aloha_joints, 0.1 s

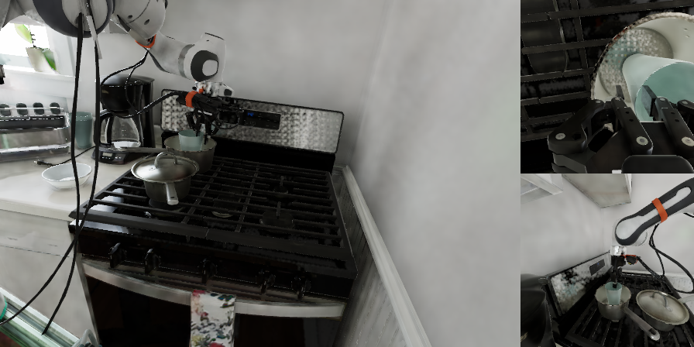R joints -24 32 23 -89 -6 120 -13, 698 -41 155, 2 13 -99, -20 97 13, 30. Camera -107 -603 480, 85 34 -41, 41 -91 10
[-0.421, 0.559, 0.399, -1.546, -0.101, 2.102, -0.220, 0.34]

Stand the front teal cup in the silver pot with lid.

[-0.439, 0.499, 0.408, -1.504, -0.077, 2.004, -0.236, 0.34]
